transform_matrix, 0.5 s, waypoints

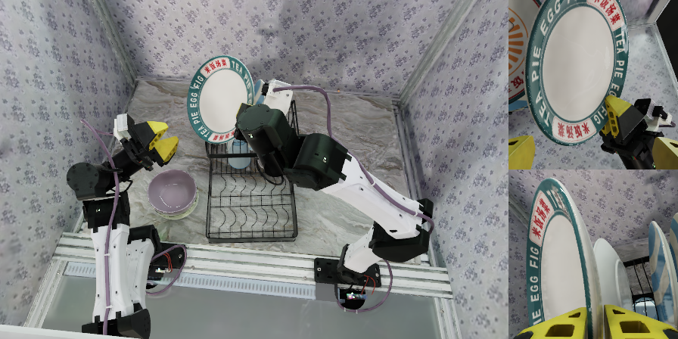R 230 20 457, 88 36 -30, 20 -87 -45, 7. L 179 200 407, 63 -75 20, -24 6 97, 66. Camera -195 -22 947, 49 3 -87, 9 -100 1
right matrix: 0.422 0.200 0.884 0.230 -0.341 -0.869 0.359 0.020 0.840 -0.453 -0.299 0.457; gripper: 0.007
left matrix: 0.738 -0.236 0.632 0.179 0.660 0.057 -0.749 0.200 0.141 0.970 0.198 0.407; gripper: 0.066

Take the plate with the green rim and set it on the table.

right matrix: 0.409 0.217 0.886 0.227 -0.442 -0.803 0.401 0.019 0.798 -0.556 -0.233 0.483; gripper: 0.000
left gripper: 0.067
